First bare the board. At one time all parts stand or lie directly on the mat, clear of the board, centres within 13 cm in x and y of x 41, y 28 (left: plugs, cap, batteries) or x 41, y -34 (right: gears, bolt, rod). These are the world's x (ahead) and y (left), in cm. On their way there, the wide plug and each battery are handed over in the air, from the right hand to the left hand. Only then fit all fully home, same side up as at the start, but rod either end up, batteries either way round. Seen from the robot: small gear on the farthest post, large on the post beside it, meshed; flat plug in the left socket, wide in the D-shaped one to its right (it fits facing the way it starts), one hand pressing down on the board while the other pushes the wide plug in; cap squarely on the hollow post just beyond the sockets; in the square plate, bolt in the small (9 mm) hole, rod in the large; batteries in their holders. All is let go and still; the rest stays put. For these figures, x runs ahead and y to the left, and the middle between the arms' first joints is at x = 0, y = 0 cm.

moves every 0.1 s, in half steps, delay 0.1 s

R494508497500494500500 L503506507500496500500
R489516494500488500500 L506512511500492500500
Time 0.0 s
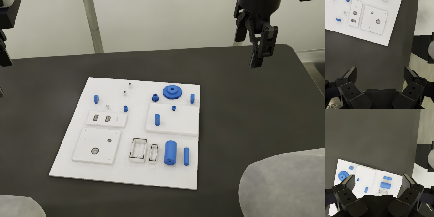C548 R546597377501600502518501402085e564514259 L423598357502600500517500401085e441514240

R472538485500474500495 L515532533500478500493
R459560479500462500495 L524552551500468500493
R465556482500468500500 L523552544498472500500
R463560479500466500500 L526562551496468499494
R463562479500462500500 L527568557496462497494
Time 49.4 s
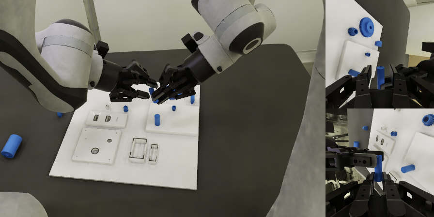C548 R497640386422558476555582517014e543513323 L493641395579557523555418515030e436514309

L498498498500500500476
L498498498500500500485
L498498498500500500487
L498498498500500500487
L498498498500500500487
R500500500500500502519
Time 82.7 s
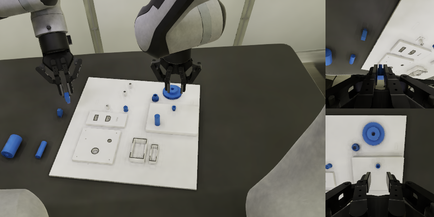C548 R510646400500600499600499490030e548510317 L432648399520575437596500529011e423537337

R495570507 L409512488498536502490
R493568507 L405514488496538501490
R493562507 L403514487494540501490
R492552509 L407514488493538503490
R492538509 L411530489493538503490
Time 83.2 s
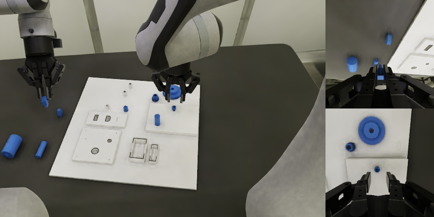C548 R510655400501600498600499490030e545513323 L416650397507576436600498509011e421538337

R492526509 L418542492493534503490
R492516511 L436544495495528503490
R492512511 L455554500497520504490
R494512509 L471556503497514504490
R495510505 L479548505497510504490
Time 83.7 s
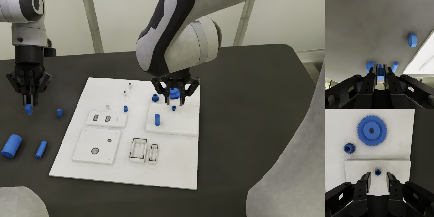C548 R510658400501600499600499490030e544514326 L406656395497575434600498493011e419540339

R497506504 L481544505497508506490
R497502504 L481538507497506506490
L480532509499506506490
L482528509499506506490
L482524511499506506490
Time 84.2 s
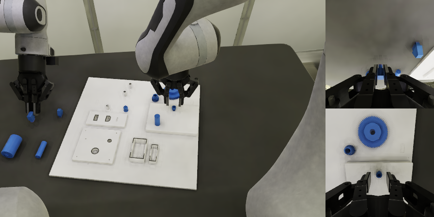C548 R509659401500600500599500490030e543515327 L405663394497575434600497492011e418543341

L482520509499506506490
L482518511499506506490
L482518511499506508490
L480518509497506508490
L482518509497506508490
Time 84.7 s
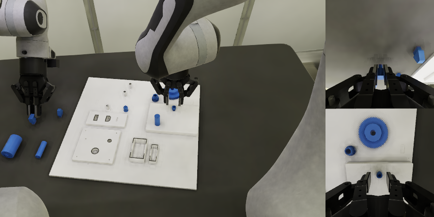C548 R509659401500600500599500490030e543515327 L405665394497575434600496492011e418545341

L482518511499506508490
L482516513499506508490
L482512513499506508490
L482510513499504508490
L482508513499504508490
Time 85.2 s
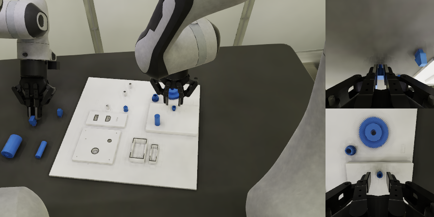C548 R509659401500600500599500490030e543515327 L405667394497575434600496492011e418545342

L482508513499504508490
L486506512499504506490
L492506509
L497502504
hold
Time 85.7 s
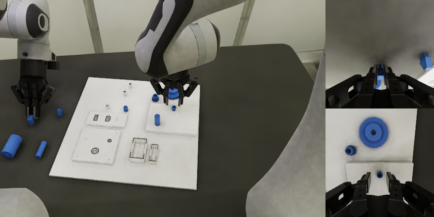C548 R509659401500600500599500490030e543515327 L403668395494575434599499490011e419547343

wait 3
R504508499 L498500498
R506518499 L498498498
R505528497 L498498498498500500514
R504534499 L500498498498500500513
R502530502 L500498498498500500513
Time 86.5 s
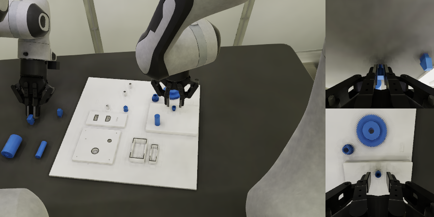C548 R510660400501600499599499489030e543515327 L403668395493575434599500490016e419547343

R499522506 L500496498
R497514508 L502480500
R496508510 L502468500
R496506510506500503500 L502458500
R497506508 L502454498
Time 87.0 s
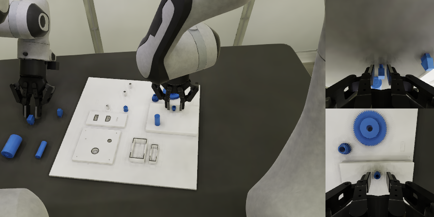C548 R510663400501600499599499489030e542516329 L403667395494574433600500490024e419548343

R500506502 L505452497
R500504500 L507454495
R502502498 L507458495
L507462493
L509464493
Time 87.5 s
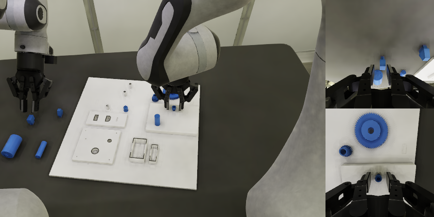C548 R510664401500600500599500489030e542517330 L402662396493574433600501490024e419546342

L510466491
L510470491
L510476491
L510480491
L510484490
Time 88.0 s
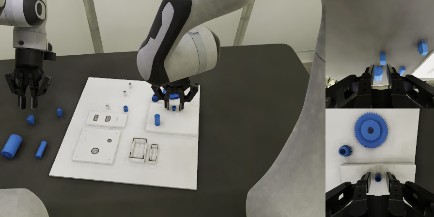C548 R510664401500600500599500489030e542517330 L402659396493574433600501490024e419544341

L510484490
L510486490
L510488491
L508494491
L507498495
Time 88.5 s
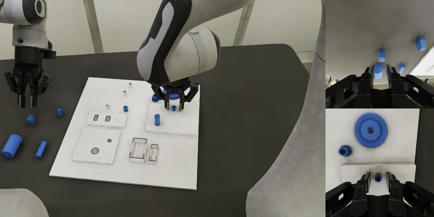C548 R510664401500600500599500489030e542517330 L402657396493574433599500489024e420543341

L505502497
L502506500
L500506502
L499506504
L499504506
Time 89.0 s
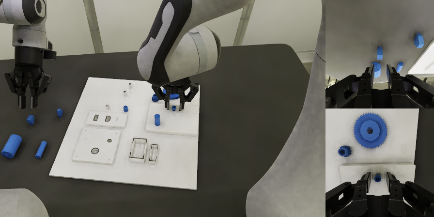C548 R510664401500600500599500489030e542517330 L403656394493574433599499489024e420542340

L499504506
L497504506
L497504506
L497504504
L497504504
L498502502
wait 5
R498500500500500500470 L513488504504500499500
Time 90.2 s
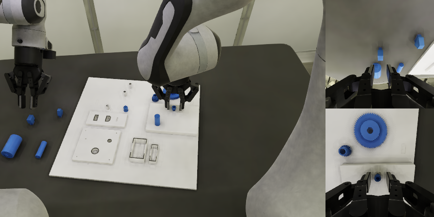C548 R510664401500600500599500489030e542516330 L403657395494574433599499490024e420541340

R498500500500500500470 L526476504508500499500
R498500500500500500474 L554474507516500499500
R500500500500500500484 L578472505522500500500
R500500500500500500488 L589474499526500500500
R500500500500500500488 L567476489518500503500
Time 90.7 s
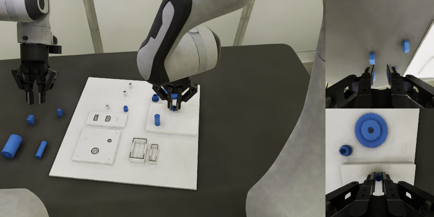C548 R510664401500600500599500490012e542516330 L410656399496580440599497489024e421539338

R500500500500500500488 L540480480510498504500
R500496500 L543486483513498504500
R500490498 L561494490520496501500
R500486498 L585494492526496500500
R502486498 L571490488520498501500
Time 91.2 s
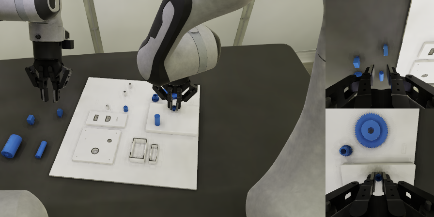C548 R510663401500600500599500490012e542516329 L421655400497586449599497489024e425532333

R503484496 L575486486522498504500
R503482496 L577486487524498502500
R503480494 L587488490528496503500
R503482494 L565488485520498501500
R505472495 L569488485520498501505
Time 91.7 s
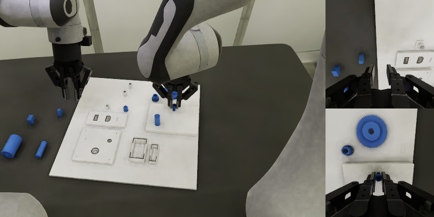C548 R510661401500600501599501490012e543515328 L436655402498593463599498488024e429527328

R505464495 L575490488524496502505
R507456493 L587492492528496501500
R507464493 L567492487520496501500
R532464489 L569490485520498501500
R557466487 L573490488524498500500
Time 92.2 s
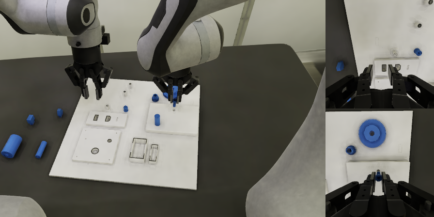C548 R510656401499600501599501489012e545513324 L450655403499597476599498488029e434523324

R580464485 L585492492528496501500
R567470487 L565492487520496501500
R571478486 L561498486518498501500
R578488483 L557504489518498501500
R589494481 L560510494522498502500
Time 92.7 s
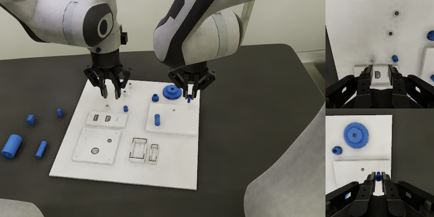C548 R522651400500600501599501489012e550510318 L464655405501599490599498489029e438521321

R576496484 L548508490518498503500
R578506485 L532518489511500504500
R575514486 L518526491508500503500
R569520489 L505530493506500503500
R550534494 L499526496505498505500
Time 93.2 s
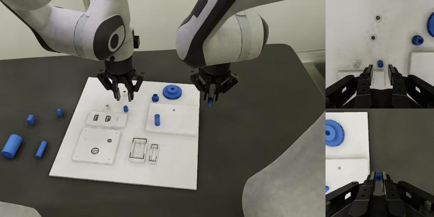C548 R537652397500600500599500489012e554509316 L472658404502600498599498489029e440521321

R529542499 L499520496
R514544502 L499512496
R505548505 L501508496
R503548507 L499506496
R503544509 L498506498
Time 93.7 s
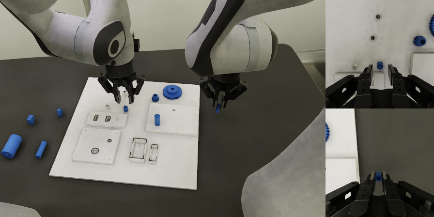C548 R542657396499600500599501489012e554510318 L472660404502600499599498490029e441521322

R501540508 L499506496
R500532510 L500504498
R498528510
R498524512
R498522512
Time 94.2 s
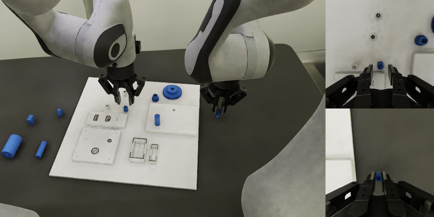C548 R542662395500600500599500489012e553512323 L472661404500600500599500490029e441522322

R498522512
R498522512
R498522512
R498520512
R498518512
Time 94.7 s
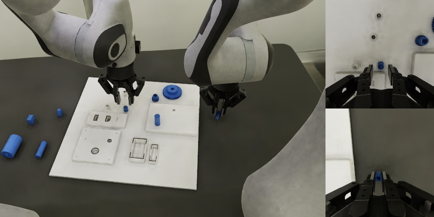C548 R542663395500600500599500489012e552512324 L472661404500600500599500490029e441522322

R498514514
R498512514
R498512514
R498512514
R498512512
R498510510
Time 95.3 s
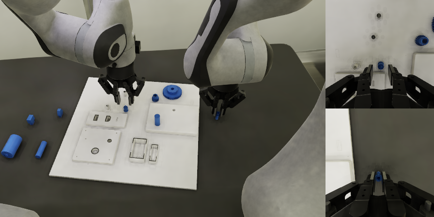C548 R542665396500600500599500489012e552513325 L472661404500600500599500490029e441522322

R499506506
R500504502
R500504500
R500504498
R500504498
R500502498 L500508500
R500498498 L500516500
R500498498498500500514 L500524500
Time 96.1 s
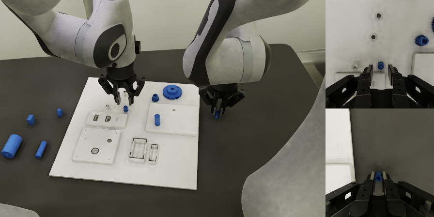C548 R542665397500600501599500490012e551513327 L472661404500600500599500490029e441522322

R501498496498500500513 L500528500
R501498496498500500513 L498528500
R501498496 L498526502
R498484498 L497518504
R498472498 L499510504
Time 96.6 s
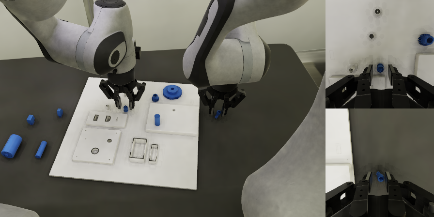C548 R542666397500600500599500490025e551514327 L472666403501600500599499489029e441524325

R498466498 L499504504
R499464494 L499500506
R502462490 L499498506
R502460488 L499498506
R502458488 L499498504
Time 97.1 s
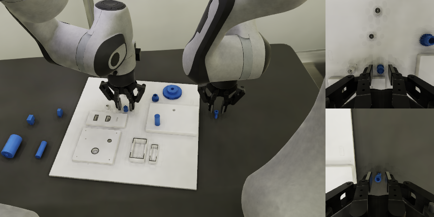C548 R542664398500600501599500490025e552513326 L472667403500600500599500489029e441524325

R504458489
R504462487
R506468487
R507474485
R507478485
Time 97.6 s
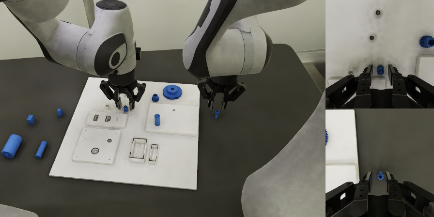C548 R541660399499600501599501490025e553512323 L472667404500600501599500490029e442524325

R507480485
R507480485
R506482487
R502486488
R500492490
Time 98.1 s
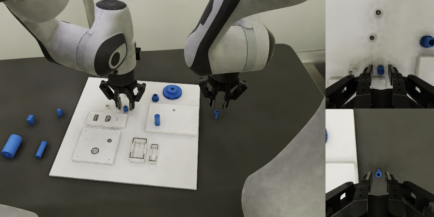C548 R542658398500600500600500490025e553511321 L472667404500600501599500490029e442524325

R497498491
R499502496
R500504500
R501504504
R501504504
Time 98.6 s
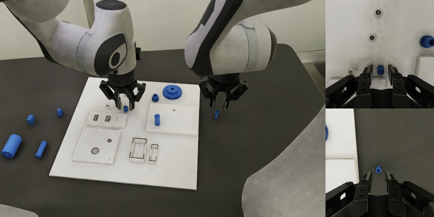C548 R542657396500600500599500490025e554510319 L472667404500600500599500490029e442524325

R501504506
R499504506
R499504506
R499504506
R499504506
R499504506
R499504506
R499504504
R499502504
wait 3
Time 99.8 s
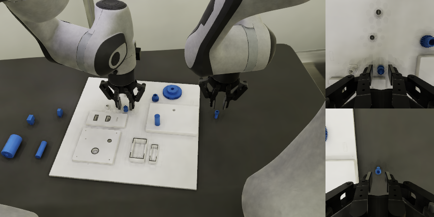C548 R542658397500600500599500489025e554510320 L472667404500600500599500490029e442524325

hold
hold
R496478499 L500500500500500500471
R494456497 L500500500500500500471
R469440491 L500500500500500500475
R445430480 L500500500500500500485
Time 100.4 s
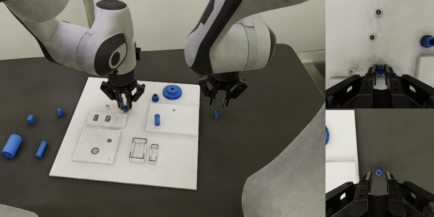C548 R542656398500600500599500490025e554510319 L472667404500600500599500490014e442524325

R427430473 L500500500500500500488
R446448474 L500500500500500500488
R471466477 L500500500500500500488
R497480481 L500480500
R507488483 L500460498
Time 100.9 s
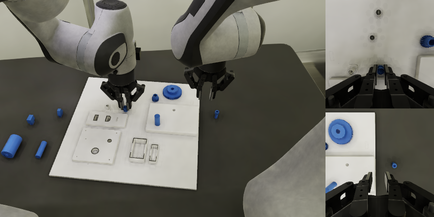C548 R531648397499600502600501490025e554508312 L472667404500600500599500490012e442524325

R509490483 L483436493
R509490485 L468416486
R508490487 L459412481
R478490484 L441430468
R446494481 L425452455
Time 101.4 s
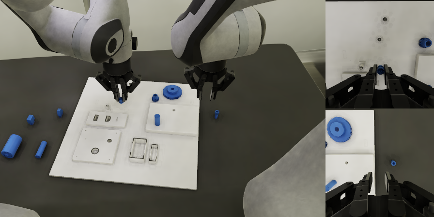C548 R532647395500600500599500490025e554508311 L469657405498600500600502490012e440520320

R419498476 L414472445
R422500479 L431484450
R416502480500500500507 L429488451
R416502482500500500507 L429490453
R408502482500500500505 L421490454503502494490
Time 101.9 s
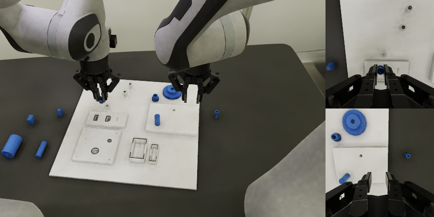C548 R520646391500600500599500489030e553508309 L455654400498600499600502490012e437516313

R421502489 L434490460503502494490
R420510492 L427490461505502495490
R420520492 L426488461507502495490
R414528493 L416490459507502495490
R429528498 L435490465507500497490
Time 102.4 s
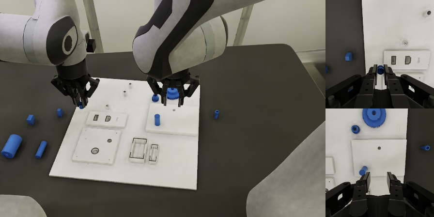C548 R507646387500600501599500489032e550508309 L441654395499600497599501490012e434514309

R445538503 L431492464507500497490
R462546508 L431492462507500497490
R470554511 L422494460507502495490
R474546512 L422514460507502495490
R476536512 L429530464507500497490
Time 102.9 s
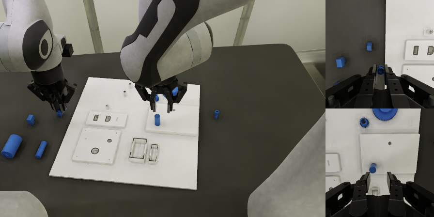C548 R500650386501600500599499489032e547509313 L426654390499600497599501490012e431513306

R476524512 L454530472507500497490
R478516512 L479540482507502497490
R478514512 L493544491507502497490
R480514509 L501544496505502497490
R487512506 L498544498
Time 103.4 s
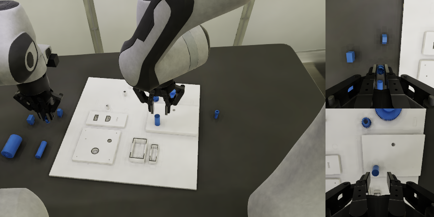C548 R499653387501600500599499489032e545510316 L419659386500600498600500490012e429513307

R493508503 L496538499
L496532501506502499490
L493528503506502499490
R502496498 L493522503506502501490
R504496499 L493518503
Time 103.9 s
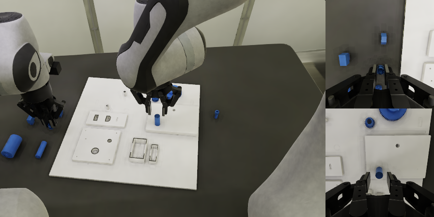C548 R497654387500600500599500490032e543511318 L420665385501600498600499491012e427516312

R504496499 L495514503
R504496499 L495514503
R504496499 L497514504
R504496499 L495514503
R504496499 L495514503
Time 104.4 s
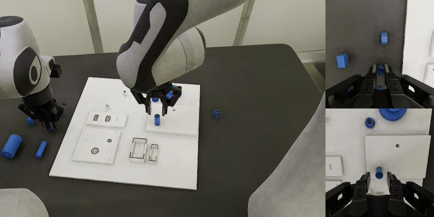C548 R497654387500600500599500490032e543511318 L419667385500600498599499490012e427517313

R504496499 L495512505
R504496499 L495508505
R504496499 L497506506
R505498497 L497506506
R503498496 L497506506
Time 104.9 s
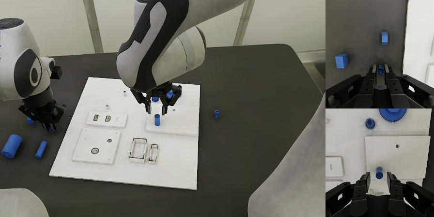C548 R497654388500600500599500489032e544511318 L419668385500600498599499490012e427517314

R503500494 L497506504
R503500496 L498506500
L498506498
L499506496
L499506496
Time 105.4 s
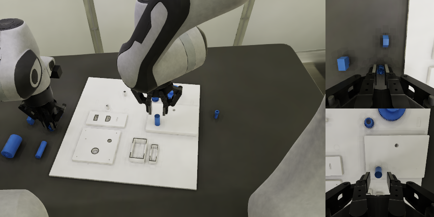C548 R497654387500600500599500489032e544511318 L419668386500600500599500490012e427517315

L499506496
R500510500 L499502496
R498520500 L499500496
R498530500 L499500496500500498514
R498536502 L499500496500500498513
R495542505 L499500496500500498513
R495546507 L499500494
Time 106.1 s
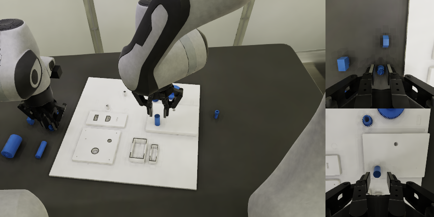C548 R498656386500600500599500489032e544511318 L419669386500600500599500490023e427517315

R494538509 L499482496
R494528509 L499470496
R494520509 L499460496
R494514511 L501458496
R494512511 L503458492
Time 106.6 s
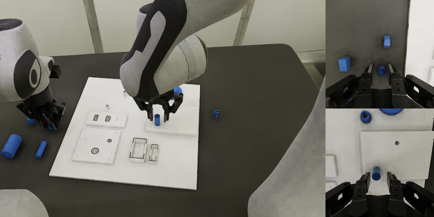C548 R498659386500600499599500489032e542513321 L418668387500600501599500489025e427517314

R494512511 L506458489
R494512509 L507460485
R494510509 L507460485
R495508507 L509460483
R497504506 L509464483
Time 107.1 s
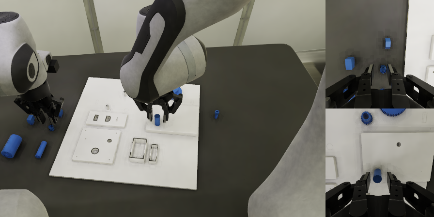C548 R498660387500600500599500489032e541513322 L418664387500600502599501490025e428515312

L509470483
L509474483
L509478483
R500496498 L509480483
R500496498 L506482487
